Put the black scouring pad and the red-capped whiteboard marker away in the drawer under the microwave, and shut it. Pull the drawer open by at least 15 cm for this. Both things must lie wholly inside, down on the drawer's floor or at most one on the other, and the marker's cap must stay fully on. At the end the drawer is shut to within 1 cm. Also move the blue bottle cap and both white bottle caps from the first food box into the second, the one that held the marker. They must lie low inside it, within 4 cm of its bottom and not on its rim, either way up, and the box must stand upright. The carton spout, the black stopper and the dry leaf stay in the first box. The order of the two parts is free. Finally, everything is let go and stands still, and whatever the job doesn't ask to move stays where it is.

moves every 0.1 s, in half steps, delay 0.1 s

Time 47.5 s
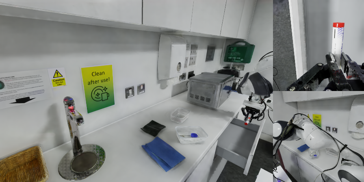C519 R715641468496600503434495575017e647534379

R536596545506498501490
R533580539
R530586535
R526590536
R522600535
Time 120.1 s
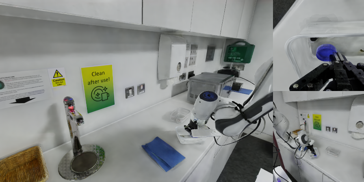C519 R586632423508590542400507505003e642505325

R493412481
R491394473
R490386467
R493418471
R494452477
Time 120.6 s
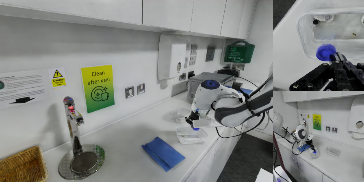C519 R585614421508590543400507505003e649504317

R495484483
R496502487
R494508487
R494508489
R497504492
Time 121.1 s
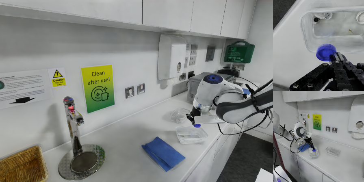C519 R585613419508590542400506505003e653504314

hold
hold
hold
hold
R501496532496498503497
R502496560494496501497
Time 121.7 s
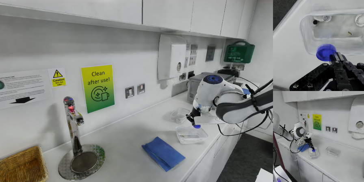C519 R585613418507591541400506505003e652504315

R503494591492494501497
R501498589494496501497
R497502598492496499497
R492504605492494499497
R491504615492494499497
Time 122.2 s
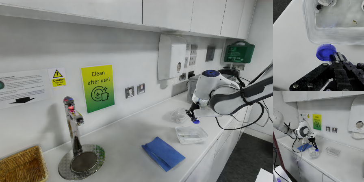C519 R587611430505593536400505502003e648504321

R493504601494496499497
R494504605493496497497
R496504608491494497497
R500502616491494495497
R501502601493496495497
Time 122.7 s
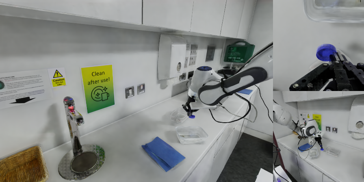C519 R587611446502595530400503497003e640506331

R501502603493496495497
R504502607491496495497
R508500618491496495497
R512502605493496493497
R515508611493496493497
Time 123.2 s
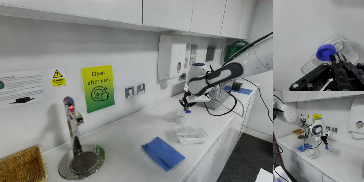C519 R586610460500597524400502493003e631510341

R513512613491496493497
R515512623489496496497
R514512607491498495497
R512540593491496495497
R509564578489496496497
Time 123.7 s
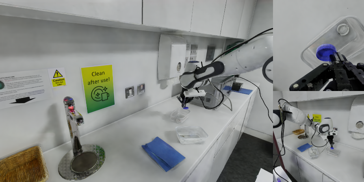C519 R587611475500598518401502489003e623517353

R508578570489494496497
R510572561491496495497
R513566553493498495497
R511554543
R512546534
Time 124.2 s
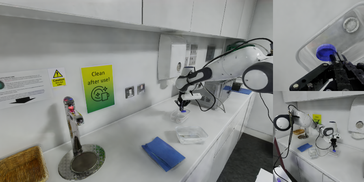C519 R587623481501599512401503485003e618524362

R513534528
R513528526
R515526526
R515526528
R515526528
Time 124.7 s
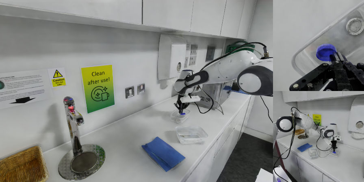C519 R587628481502599510401503485003e617527364

R513528530506504499497
R514526532506504501497
R513522530506504501497
R513516530506504501497
R515512528506502499497
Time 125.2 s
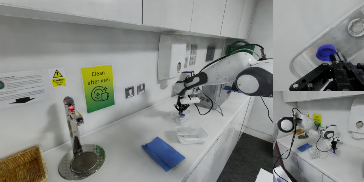C519 R587631481501599510401503486003e616528365

R515510528506502499497
R515510528506502499497
R515510528506502499497
R512508524
R509506517
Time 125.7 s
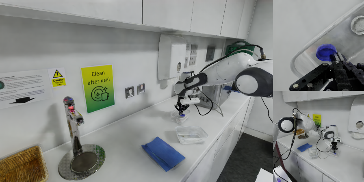C519 R588632483501599512401503486003e616528366

R504502511
R501500506
hold
hold
hold
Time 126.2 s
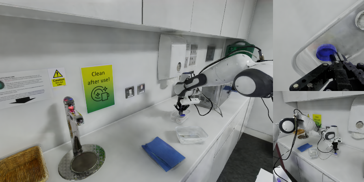C519 R588632485501599513401503486003e616529367

hold
hold
hold
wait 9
R501498496498502500514
R501500496498502500509
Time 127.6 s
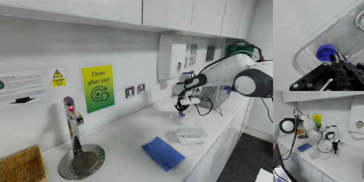C519 R588632485502599513401504486004e616529367

R501500496498500500508
hold
hold
hold
hold
